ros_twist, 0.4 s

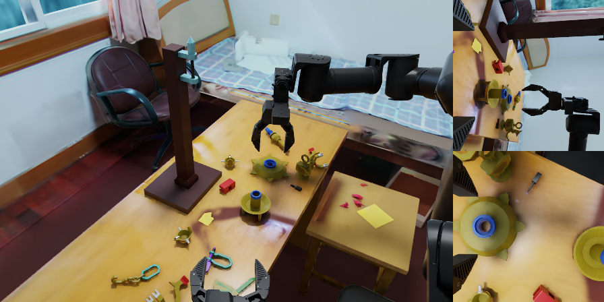R 506 -229 85, -1 0 -100, 89 46 -1, 80. L 388 209 110, 50 -86 -11, -87 -50 0, 108. Camera 149 592 760, 43 -66 -61, -84 -55 0

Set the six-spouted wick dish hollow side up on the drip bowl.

right_twist: {linear: {x: 0.001, y: -0.004, z: -0.068}, angular: {x: 0.01, y: -0.01, z: 0.00}}
right_gripper: {position: 0.058}
left_twist: {linear: {x: 0.000, y: 0.000, z: 0.000}, angular: {x: 0.00, y: 0.00, z: 0.00}}
left_gripper: {position: 0.108}
